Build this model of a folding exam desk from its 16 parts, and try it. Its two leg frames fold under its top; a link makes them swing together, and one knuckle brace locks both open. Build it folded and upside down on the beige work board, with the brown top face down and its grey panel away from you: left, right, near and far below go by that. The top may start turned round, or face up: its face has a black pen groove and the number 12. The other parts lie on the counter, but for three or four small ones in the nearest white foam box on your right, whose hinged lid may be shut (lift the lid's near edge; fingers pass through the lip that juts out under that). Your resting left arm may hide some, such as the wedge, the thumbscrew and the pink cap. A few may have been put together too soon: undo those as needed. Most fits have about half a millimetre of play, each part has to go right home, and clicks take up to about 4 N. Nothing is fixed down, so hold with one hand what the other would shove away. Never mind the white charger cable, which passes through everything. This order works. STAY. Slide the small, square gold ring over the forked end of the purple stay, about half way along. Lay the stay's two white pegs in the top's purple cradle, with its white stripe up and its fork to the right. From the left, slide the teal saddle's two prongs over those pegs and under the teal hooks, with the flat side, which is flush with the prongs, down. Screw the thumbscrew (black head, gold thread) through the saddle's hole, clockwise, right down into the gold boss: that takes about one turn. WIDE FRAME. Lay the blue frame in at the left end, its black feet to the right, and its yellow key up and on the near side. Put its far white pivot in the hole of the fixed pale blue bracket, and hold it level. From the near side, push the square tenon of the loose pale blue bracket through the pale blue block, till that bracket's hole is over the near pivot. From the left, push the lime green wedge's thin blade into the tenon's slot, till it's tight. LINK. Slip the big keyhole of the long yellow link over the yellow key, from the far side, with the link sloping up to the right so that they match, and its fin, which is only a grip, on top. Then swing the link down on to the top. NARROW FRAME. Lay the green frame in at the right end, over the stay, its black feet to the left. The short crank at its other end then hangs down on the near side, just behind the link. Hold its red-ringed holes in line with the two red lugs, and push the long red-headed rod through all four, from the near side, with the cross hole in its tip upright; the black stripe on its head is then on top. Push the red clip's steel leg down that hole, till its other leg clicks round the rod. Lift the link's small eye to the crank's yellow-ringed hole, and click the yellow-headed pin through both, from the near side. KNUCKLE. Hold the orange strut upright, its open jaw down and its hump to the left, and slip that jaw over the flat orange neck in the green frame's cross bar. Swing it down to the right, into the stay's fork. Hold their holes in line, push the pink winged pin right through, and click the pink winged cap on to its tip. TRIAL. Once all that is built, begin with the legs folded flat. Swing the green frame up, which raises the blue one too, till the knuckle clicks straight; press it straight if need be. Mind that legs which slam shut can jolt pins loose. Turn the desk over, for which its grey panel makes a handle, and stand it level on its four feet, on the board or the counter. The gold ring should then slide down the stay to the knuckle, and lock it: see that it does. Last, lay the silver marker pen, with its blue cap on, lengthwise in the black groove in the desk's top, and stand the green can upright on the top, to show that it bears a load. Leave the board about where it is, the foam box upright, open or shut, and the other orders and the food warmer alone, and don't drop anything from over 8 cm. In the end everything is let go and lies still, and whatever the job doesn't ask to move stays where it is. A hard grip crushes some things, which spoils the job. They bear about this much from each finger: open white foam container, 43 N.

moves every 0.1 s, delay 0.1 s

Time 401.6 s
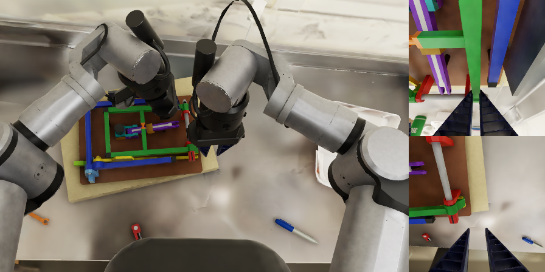C570 R533692304502599487599500512028e581611277 L511699336535594504486501599012e446633280

R529501498503500501500
R537501498502501500500
R522500498
R522500499502501500500
R530500499
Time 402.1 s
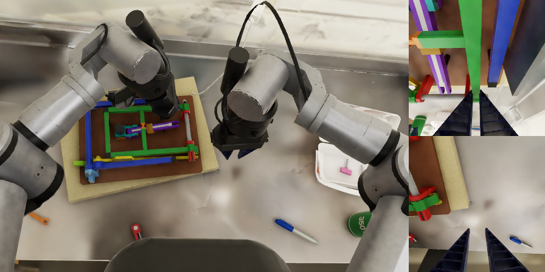C570 R545692302502600490599500511028e591610273 L511699336535594504486501599012e446633280

R538501498502501500500
R522501498
R522501498502500500500
R529500499503500501500
R538500498
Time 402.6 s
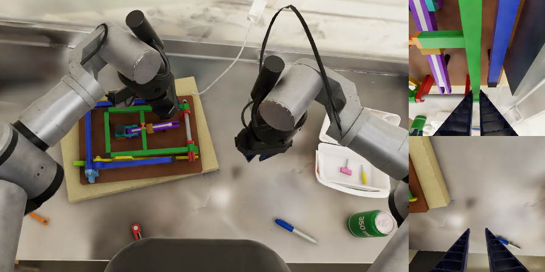C570 R563692301501600494599499510028e603607264 L511699336535594504486501599012e446633280

R522500498
R522501498502501500500
R529500498
R538500498502502500500
R522500499
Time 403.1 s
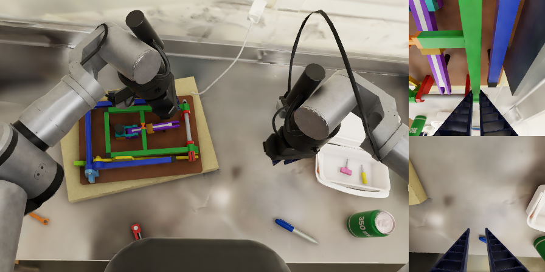C570 R578692300501600497600499509028e611604255 L511699336535594504486501599012e446633280

R522501498501501500500
R529501498502500501500
R537500497502502500500
R523500498
R523500499502501500500
